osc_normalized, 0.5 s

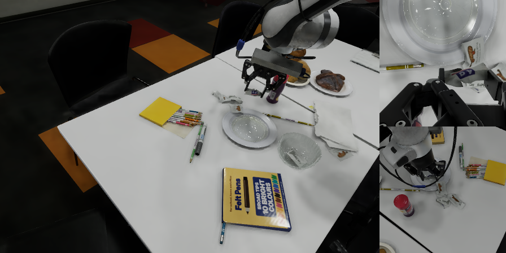R 655 -78 98, 9 9 -99, 82 55 12, 55. Camera 258 536 591, 54 -46 -70, -59 -80 8

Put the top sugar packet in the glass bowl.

[-0.447, 0.064, 0.022, -0.018, 0.017, 0.040, 0.05]
